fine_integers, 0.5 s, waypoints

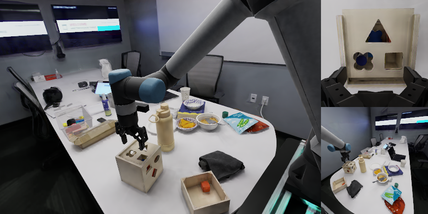R 527 302 185, 0 0 -100, -95 -30 0, 85. Camera 28 535 589, 71 -56 -42, -65 -76 -9
52693,30189,18451,-25317,18566,54,8479

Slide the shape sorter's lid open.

52077,29842,15321,-25398,18449,50,3825
